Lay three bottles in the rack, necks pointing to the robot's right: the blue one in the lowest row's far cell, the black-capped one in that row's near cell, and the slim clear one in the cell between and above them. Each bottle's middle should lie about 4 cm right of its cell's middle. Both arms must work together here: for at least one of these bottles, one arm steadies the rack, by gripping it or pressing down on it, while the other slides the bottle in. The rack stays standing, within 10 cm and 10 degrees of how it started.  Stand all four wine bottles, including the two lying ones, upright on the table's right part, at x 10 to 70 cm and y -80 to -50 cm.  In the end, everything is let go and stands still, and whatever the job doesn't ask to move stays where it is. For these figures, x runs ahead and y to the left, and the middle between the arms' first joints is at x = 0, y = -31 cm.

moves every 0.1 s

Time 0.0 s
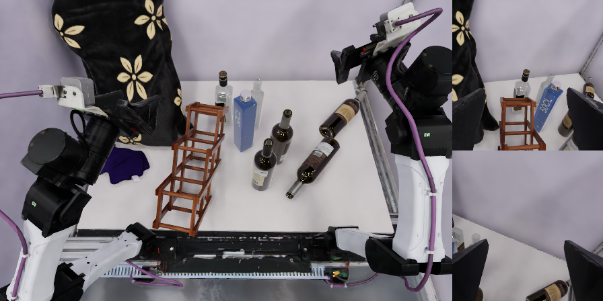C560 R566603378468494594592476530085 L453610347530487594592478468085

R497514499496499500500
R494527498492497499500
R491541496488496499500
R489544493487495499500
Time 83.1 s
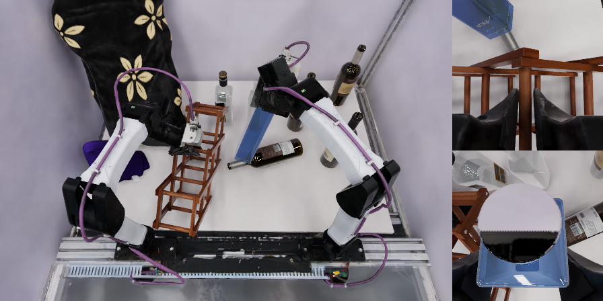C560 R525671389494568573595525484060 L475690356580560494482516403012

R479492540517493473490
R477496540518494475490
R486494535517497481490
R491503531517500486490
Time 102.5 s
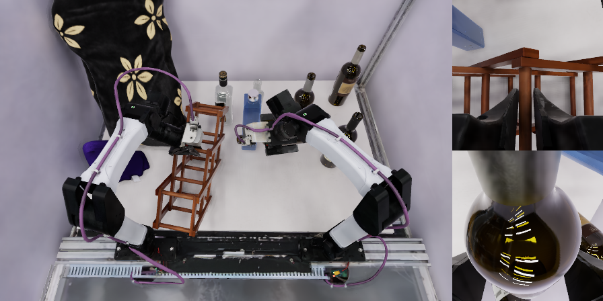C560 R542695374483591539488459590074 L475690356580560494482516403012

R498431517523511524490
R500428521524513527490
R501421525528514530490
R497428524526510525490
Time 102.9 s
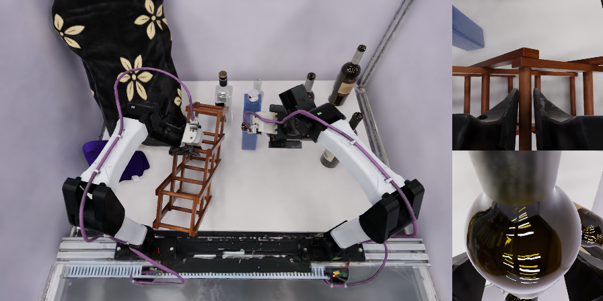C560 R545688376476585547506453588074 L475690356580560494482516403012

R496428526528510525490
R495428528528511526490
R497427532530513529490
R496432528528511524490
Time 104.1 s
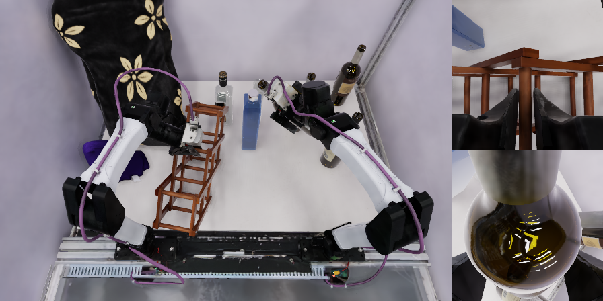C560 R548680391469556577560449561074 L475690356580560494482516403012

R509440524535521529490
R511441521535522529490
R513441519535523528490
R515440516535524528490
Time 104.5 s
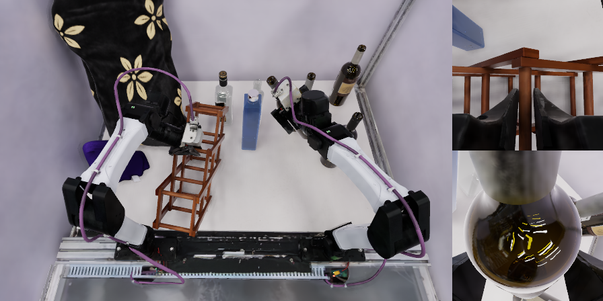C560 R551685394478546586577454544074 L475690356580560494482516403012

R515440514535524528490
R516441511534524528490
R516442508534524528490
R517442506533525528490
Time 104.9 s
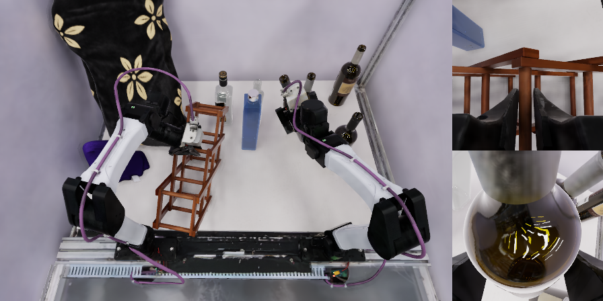C560 R557689396492537593590463523074 L475690356580560494482516403012

R516443504533525527490
R516443502532525527490
R516446501532525527490
R518449500530526527490
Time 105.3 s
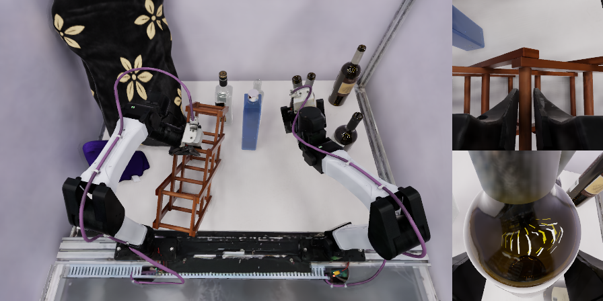C560 R561691396508530595596473500074 L475690356580560494482516403012

R519452498530526526490
R518455498530526526490
R518459497530526526490
R517469497530526525490
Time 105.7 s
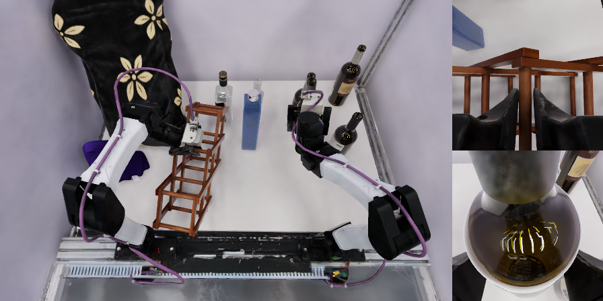C560 R567691394525523594596486477074 L475690356580560494482516403012

R516478498529525525490
R511491500526518520490
R506499502523512516490
R502490504523508513490
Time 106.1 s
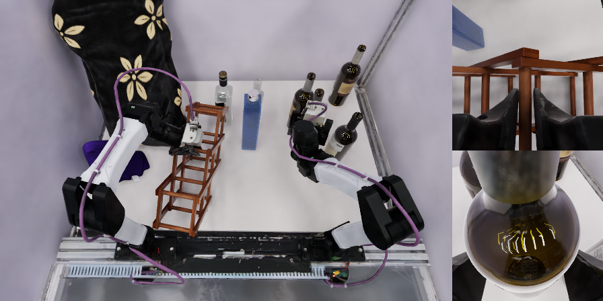C560 R571702392537522590593494463074 L475690356580560494482516403012

R500485505522506511490
R498480506522505510490
R499479505521504509490
R499482504518504508490
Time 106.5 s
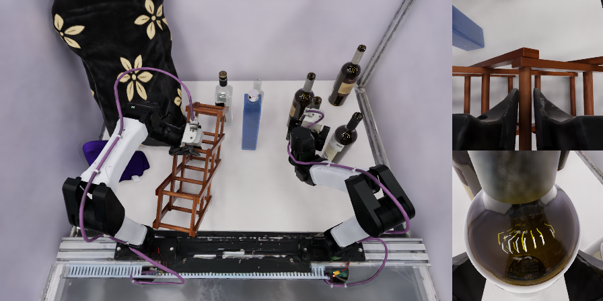C560 R571710392538522590593495462074 L475690356580560494482516403012

R499477503517504508490
R498474503516503507490
R499479500513503506490
R499482499511503505490
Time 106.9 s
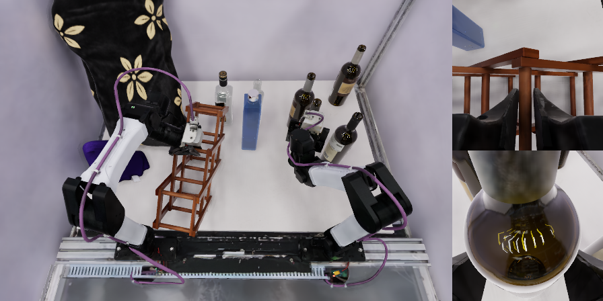C560 R571711392538521590592496462074 L475690356580560494482516403012

R499485499510503504490
R500487498508502504490
R500490497507502503490
R500493496505502502490
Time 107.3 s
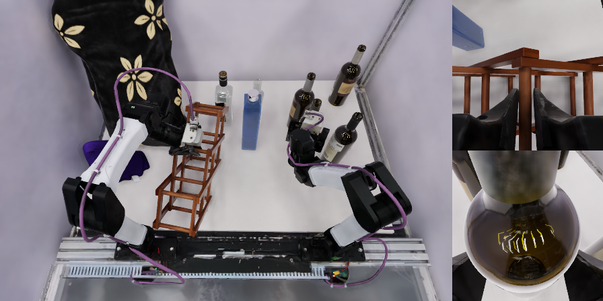C560 R571711392538520590592496462074 L475690356580560494482516403012

R500495495504502502490
R500495495505502502490
R500495495505502502490
R500495495505502502490
R500495495504502502490
R500495495504501502490
R500495496504501502490
R500495497503501501490
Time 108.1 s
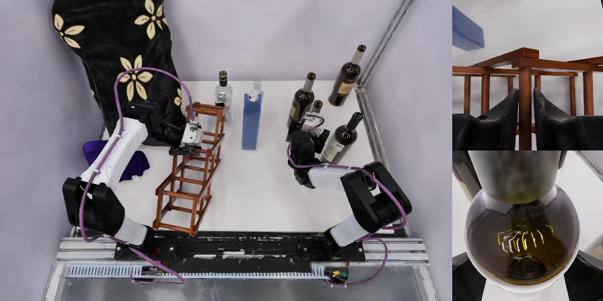C560 R572711392539519590592498460074 L475690356580560494482516403012

R499495498
R499495500
R500495500
R500495501
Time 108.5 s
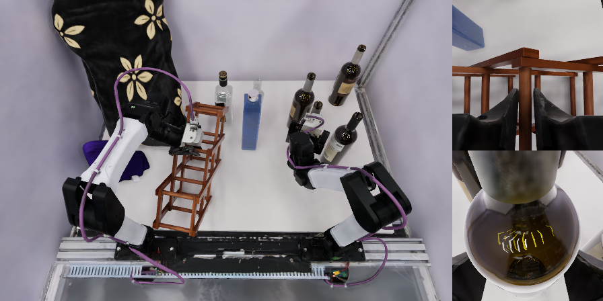C560 R572711391540519590592498460074 L475690356580560494482516403012

R500495501
R500495501
R499495502
R499496502
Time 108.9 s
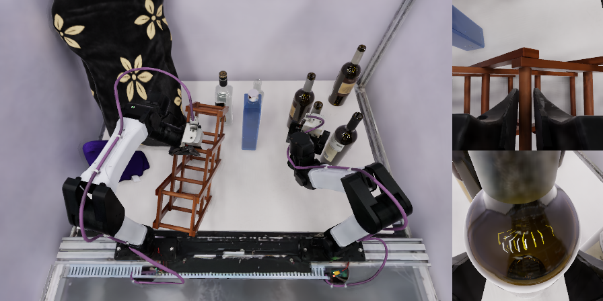C560 R572711391540519590592498460074 L475690356580560494482516403012

R499496502
R499496502
R499496502
R499496502
R499496502
R499496502
R499496502
R499496502
R499496502
R499496502
R499498502502500501514
R499500501502500501511
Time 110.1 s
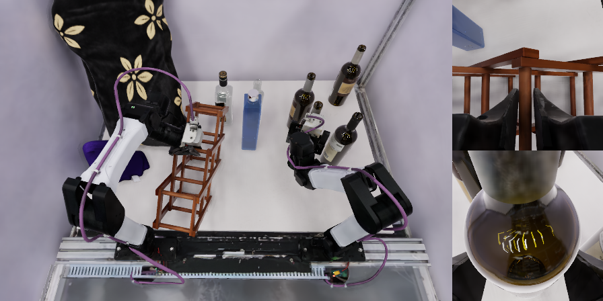C560 R572710391540518590592499460079 L475690356580560494482516403012

R499500501502500501511
R500505499
R500511491496501498500
R499513483494502498500
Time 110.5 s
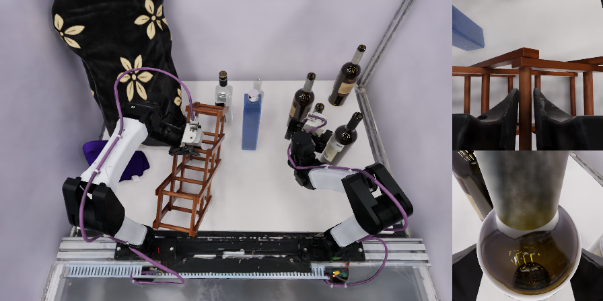C560 R571707392540514591591503459084 L475690356580560494482516403012

R498514473493503497500
R497518464491504496500
R497524454488504494500
R496528448486504493500
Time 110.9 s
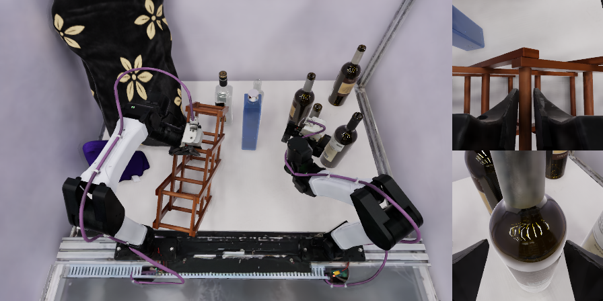C560 R566702384539512591591506460084 L475690356580560494482516403012

R498530448485504492500
R493526455483500491500
R488524462481497489500
R487522470481496489500
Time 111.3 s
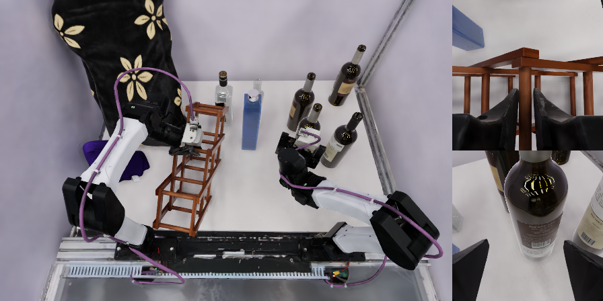C560 R559702374534517592593504465084 L475690356580560494482516403012

R474509483480493490500
R465497493480490492500
R457489500478487493500
R454493502476485493500
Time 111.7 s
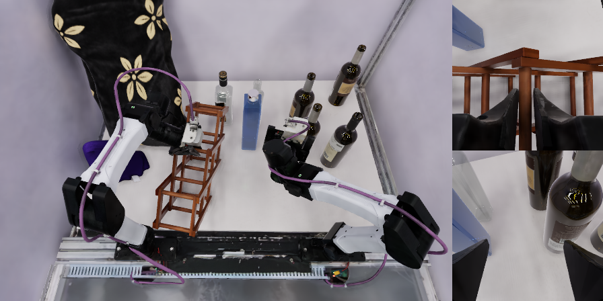C560 R544690375523524594597505475084 L475690356580560494482516403012

R455501503473484492500
R455504502472484491500
R455503504473484492500
R455501505474485492500
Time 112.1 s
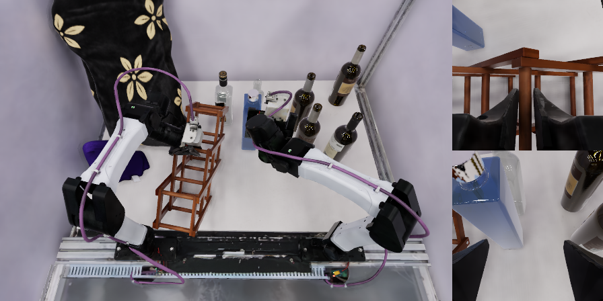C560 R527679380508536593599506489084 L475690356580560494482516403012

R464503506479488493500
R471506507483492494500
R487519500485495493500
R496527497487497492500
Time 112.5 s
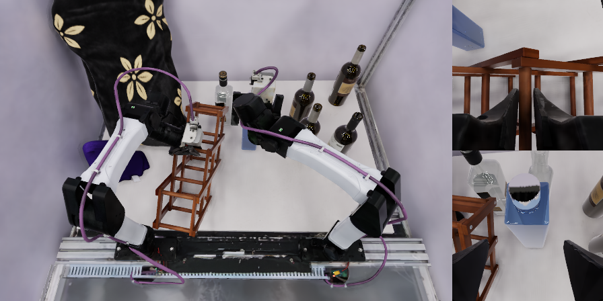C560 R517671384499542591600508497084 L475690356580560494482516403012

R503532494488499491500
R503531494489499492500
R503530495490500492500
R503529496491500492500
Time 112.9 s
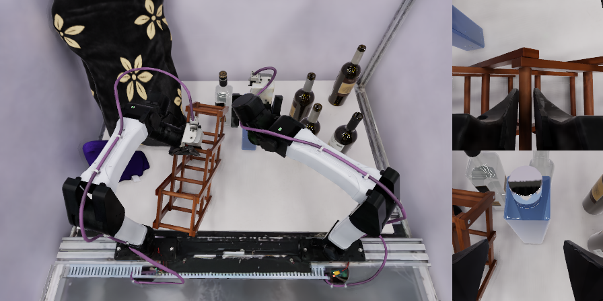C560 R517674383499545589600506498084 L475690356580560494482516403012

R503526496492500493500
R503518496494500495500
R504509497496500497500
R503504497
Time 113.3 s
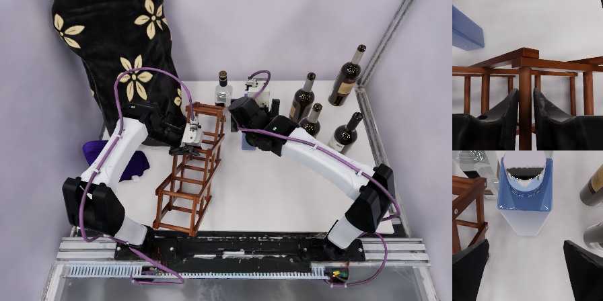C560 R517679382501550586600501498084 L475690356580560494482516403012

R501501499
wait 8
R500498501
R500498501
R500498501
R500498501
R499498501
R500498501
R496503511502497502500
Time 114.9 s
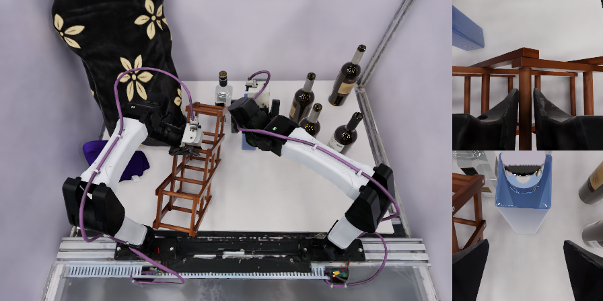C560 R517679382501551586600500498084 L475690356580560494482516403012

R492508521503495503500
R494517533502495502500
R498529539500496499500
R501531530498497497500
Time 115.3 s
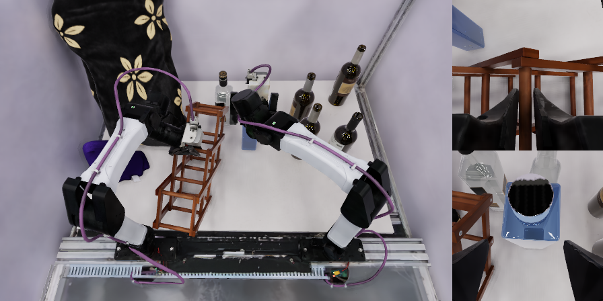C560 R516681392498548588600505500084 L475690356580560494482516403012

R502533527498497496500
R502530526498497496500
R505529525498498496500
R507530522497500496500
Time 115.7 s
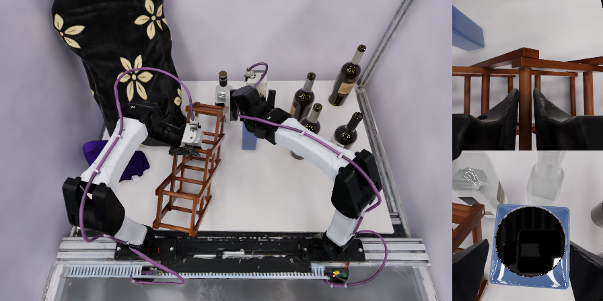C560 R517688400499549587600503500084 L475690356580560494482516403012

R505521513497499497500
R503511506
R502505502
R502503501
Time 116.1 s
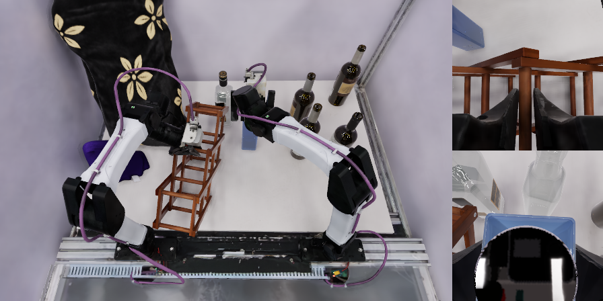C560 R517691402499550586600502500084 L475690356580560494482516403012

R502503501
R503503501
R503504500500500499460
R502504499499500499460
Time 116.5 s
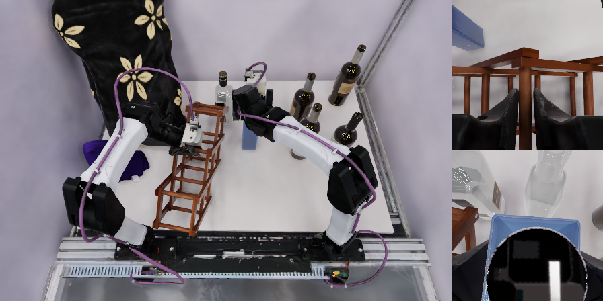C560 R517691402498550587600501501067 L475690356580560494482516403012

R503505499499501499460
R502505497499500499460
R502505498499501499460
R502505497499501499460
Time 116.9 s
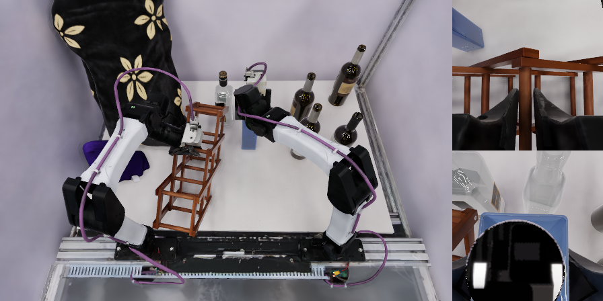C560 R517691403498549587600501501060 L475690356580560494482516403012

R502493497
R502480497
R502470497
R501460498
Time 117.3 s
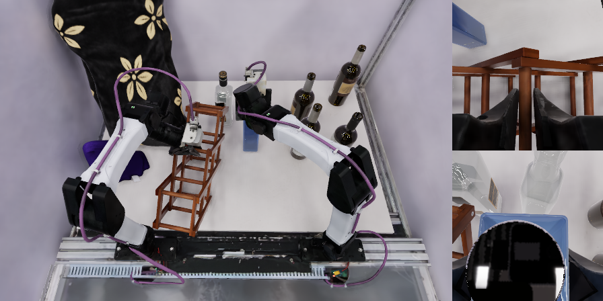C560 R518691401500553585600498501060 L475690356580560494482516403012

R499461501
R497462503505500503490
R496464505507501505490
R495464507508501506490 L499501501
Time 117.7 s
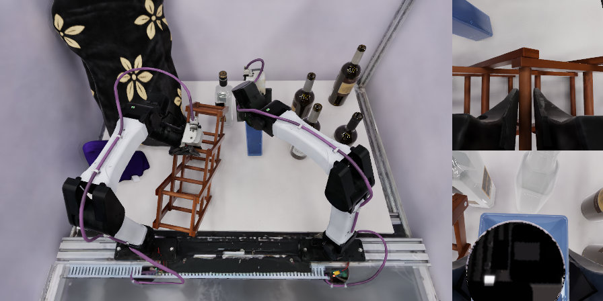C560 R519691399502558581600494502060 L475690356580560494482516403012

R494462509510501507490
R494461509510501507490
R494463509510501507490
R495467508509501506490
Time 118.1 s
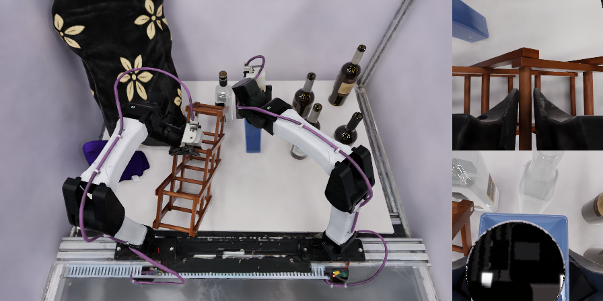C560 R518687401500556583600497502060 L475690356580560494482516403012

R497475506507501505490
R499483503505501503490
R500488502504501502490
R501490501503501502490
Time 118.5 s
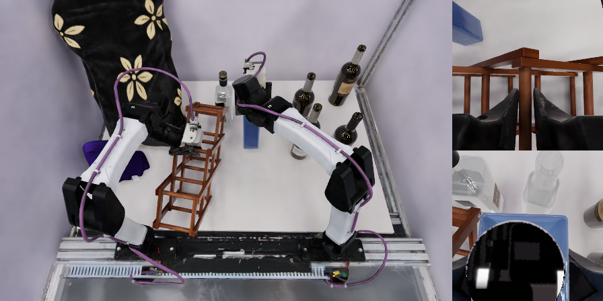C560 R517684402499554584600499502060 L475690356580560494482516403012

R501490501503501502490
R501491500503501501490
R501492500
R501495500
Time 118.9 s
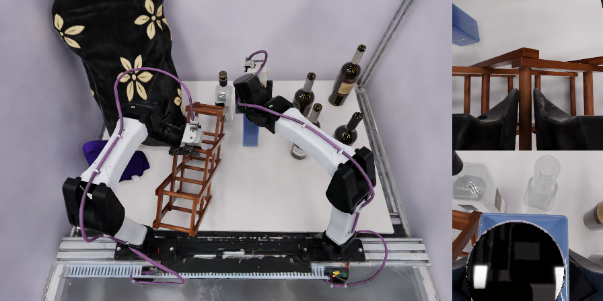C560 R518682402499551586600500501060 L475690356580560494482516403012

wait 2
R499503500
R500503500
R502501496499501506490
R503499492498503511490
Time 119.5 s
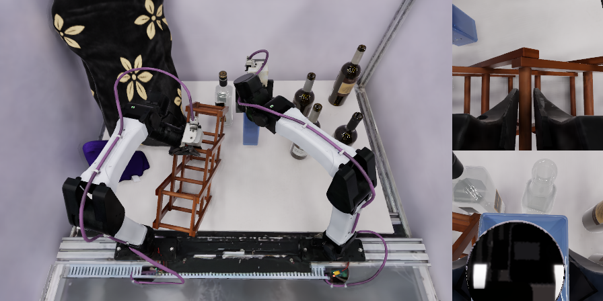C560 R518680402499550587600501500060 L475690356580560494482516403012

R508494484498505519490
R515494478497506525490
R520499473495506528490
R521501473495507529490
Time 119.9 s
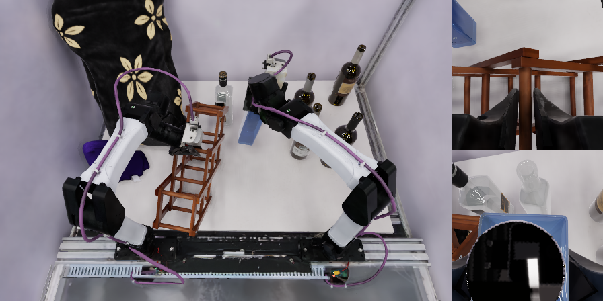C560 R524673396496547588597521493060 L475690356580560494482516403012

R517505474494506530490
R513509474494505530490
R511513475494505531490
R510515476494505532490
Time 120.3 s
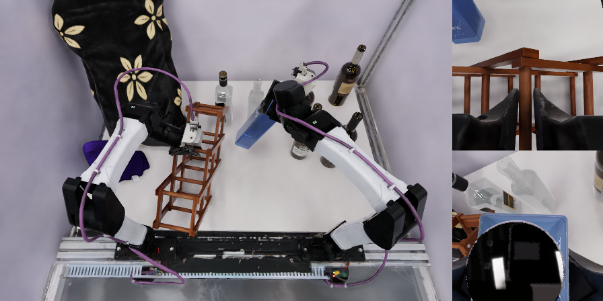C560 R533670387493547588589543484060 L475690356580560494482516403012

R510519476494505533490
R508521477494505534490
R507525477494505534490
R505526478494505534490
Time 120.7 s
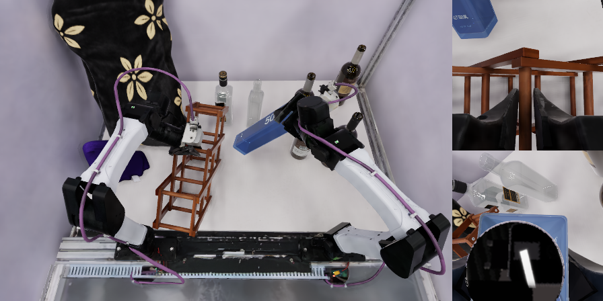C560 R542673378490546588574563475060 L475690356580560494482516403012

R503528479494505534490
R502529481494505535490
R499530483495505535490
R498531485495505536490
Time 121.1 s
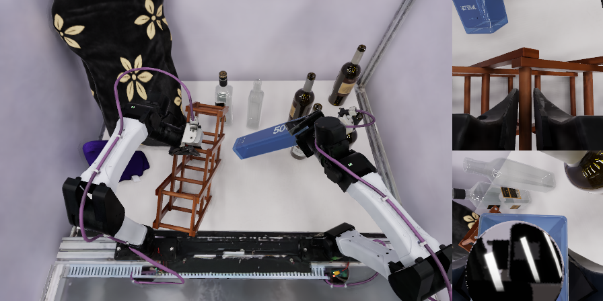C560 R549680370489545588554577467060 L475690356580560494482516403012

R493531488495504536490
R489531491496504537490
R485532495496504538490
R482534497497503538490
